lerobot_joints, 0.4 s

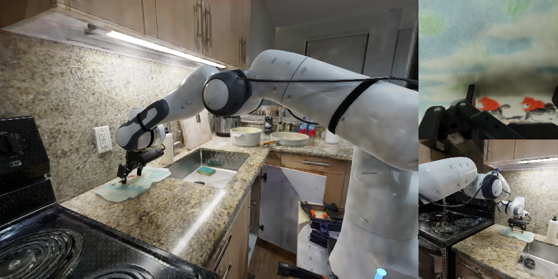R joints -11 65 3 -58 3 140 -13, 837 -125 11, 28 1 -96, -5 100 0, 88. Camera 167 438 392, 41 -88 -24, -91 -42 -2
{"j1.pos": -10.6, "j2.pos": 64.9, "j3.pos": 2.5, "j4.pos": -58.0, "j5.pos": 2.6, "j6.pos": 139.8, "j7.pos": -12.7, "grip.pos": 100}

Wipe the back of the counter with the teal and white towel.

{"j1.pos": -11.5, "j2.pos": 49.8, "j3.pos": 2.6, "j4.pos": -71.0, "j5.pos": 2.6, "j6.pos": 135.6, "j7.pos": -13.2, "grip.pos": 100}
